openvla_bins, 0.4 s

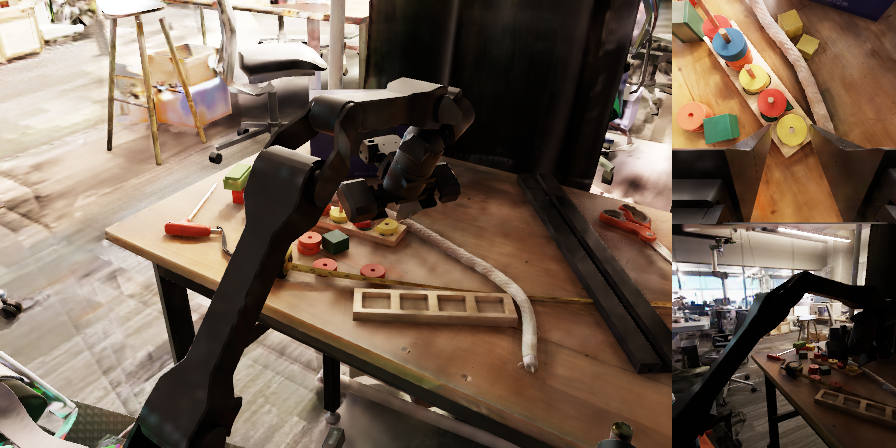R 81 -8 990, -21 55 81, 91 -20 37, 43. Camera 519, 0 -87 -50

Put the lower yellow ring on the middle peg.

128 132 130 128 128 128 127
